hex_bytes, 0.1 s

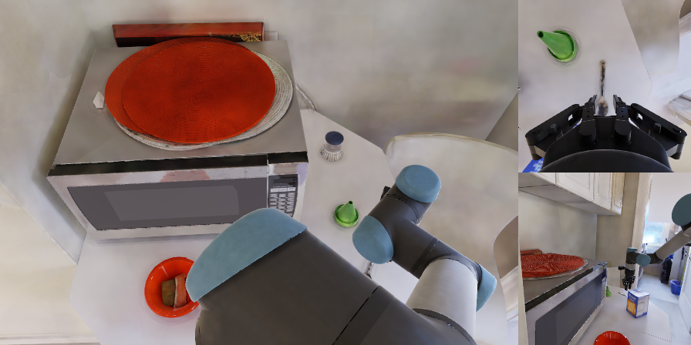R 290 833 412, 1 100 0, 92 0 -40, 33. Camera 912, 0 78 62, 100 1 0

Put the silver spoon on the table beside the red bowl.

8087F582E8008028109C4
